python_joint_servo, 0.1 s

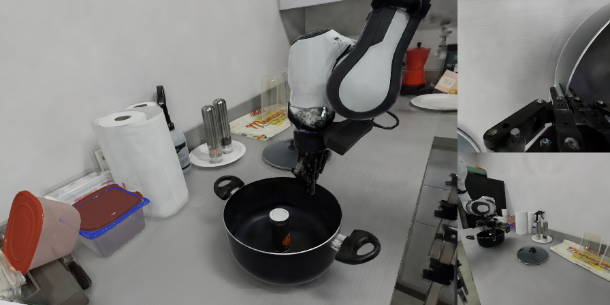R joints 12 20 -1 -141 -4 161 23, 468 93 89, -1 0 -100, 13 99 0, 4. Camera 257 599 469, 60 -67 -44, -78 -61 -13
arm.servo_j([0.203, 0.348, -0.018, -2.458, -0.072, 2.809, 0.405])
arm.gripper.move(0.004)

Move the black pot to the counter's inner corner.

arm.servo_j([0.194, 0.192, -0.011, -2.486, -0.061, 2.691, 0.389])
arm.gripper.move(0.000)
